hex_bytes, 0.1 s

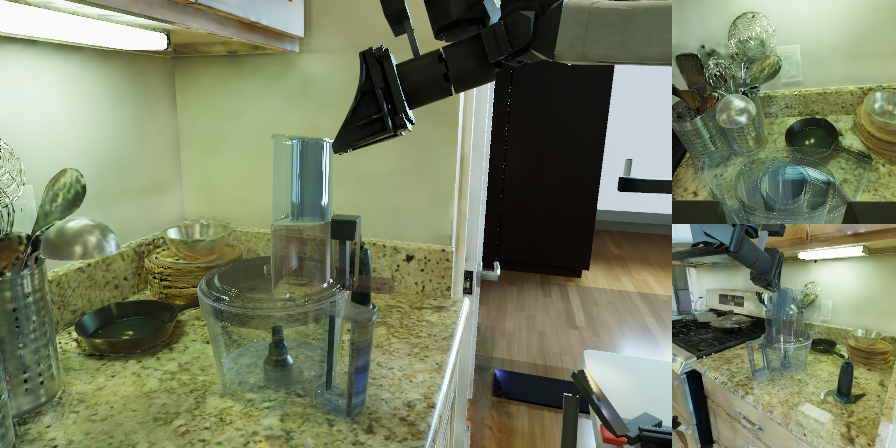R 10 54 630, -92 33 19, 25 14 96, 19. Camera 378, 0 24 97, 100 0 0

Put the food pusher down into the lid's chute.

7E67F080A7EC7FF7D2FFF
